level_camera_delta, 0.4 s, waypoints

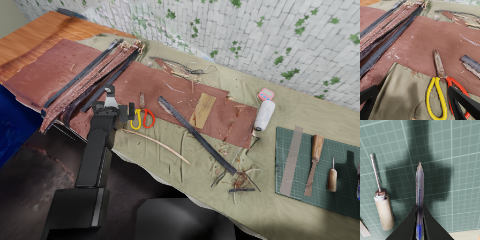R 663 614 110, 0 100 0, 88 0 -48, 8. L -251 530 378, -11 56 82, 99 13 4, 99. Base. Camera 665, 0 86 50, 100 0 0

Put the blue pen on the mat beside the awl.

R502518498500500500492 B500500500
